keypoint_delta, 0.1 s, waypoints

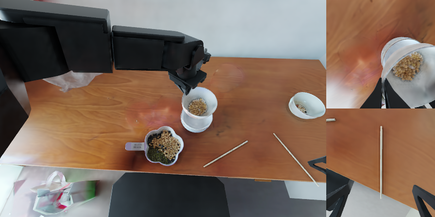R 495 463 88, -11 96 25, 92 0 40, 99. L 80 415 301, 12 99 -8, 70 -14 -70, 4. Base. Camera 567, 0 87 49, 100 0 0

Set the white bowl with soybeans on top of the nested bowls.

R501501499497498502497499502 L502520494492502502498500496 B500500500
